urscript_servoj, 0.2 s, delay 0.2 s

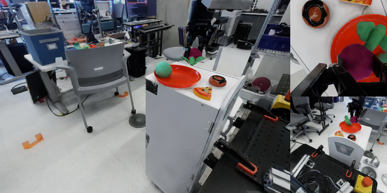R joints -9 11 9 -122 -1 134 22, 568 3 97, 1 3 -100, 37 93 3, 49. Camera 300 470 265, 62 -54 -57, -66 -75 0
servoj([-0.1592, 0.2006, 0.1577, -2.1286, -0.0198, 2.3354, 0.3896])
rq_move(112)

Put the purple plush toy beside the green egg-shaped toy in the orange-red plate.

servoj([-0.1362, 0.3448, 0.1797, -2.0327, -0.1037, 2.3754, 0.2188])
rq_move(228)
